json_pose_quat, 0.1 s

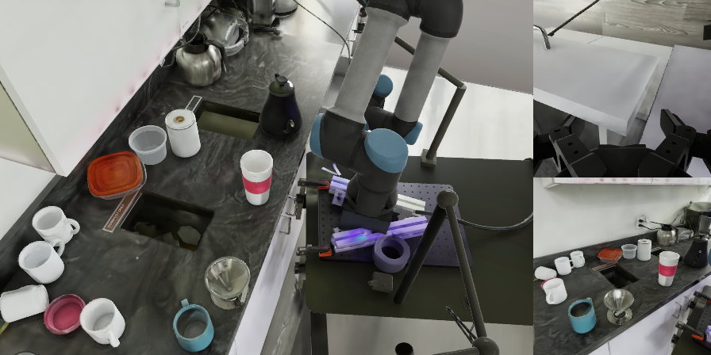R 150 -411 -74, 34 -36 -87, -6 92 -40, 85. Camera 62 809 1018, 20 -60 -78, -95 -32 0
{"arm": {"position": [0.150, -0.411, -0.074], "rotation": [0.165, -0.063, 0.965, -0.195], "gripper": 0.085}}

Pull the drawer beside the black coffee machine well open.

{"arm": {"position": [0.131, -0.412, -0.072], "rotation": [0.160, -0.060, 0.966, -0.194]}}
